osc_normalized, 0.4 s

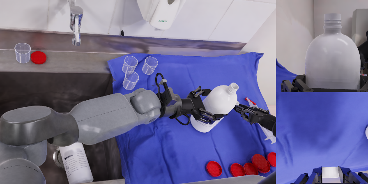R 452 -517 346, 80 25 -55, -17 97 19, 29. L 424 -406 408, 7 -100 -4, -100 -7 0, 84. Camera -3 185 1121, 52 -34 -78, -19 -94 28

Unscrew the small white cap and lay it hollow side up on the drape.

[-0.001, 0.007, -0.137, -0.217, 0.021, 0.147, 1.00, -0.004, -0.005, 0.017, 0.001, 0.008, -0.002, -1.00]
